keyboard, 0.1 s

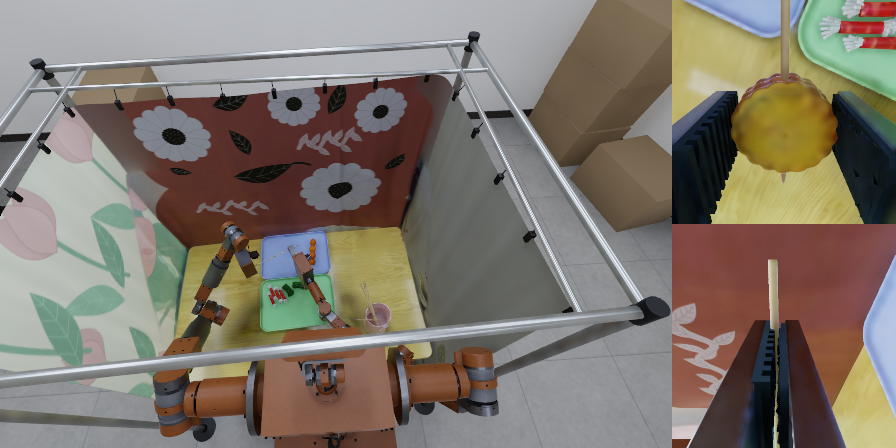R -195 1155 646, -50 -1 87, -1 100 1, 1. L -356 1148 557, -1 100 0, 50 0 -86, 39. Camera 1298, -1 83 55, 100 1 0

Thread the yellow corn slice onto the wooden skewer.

R> x1 L> d10 w6 x39
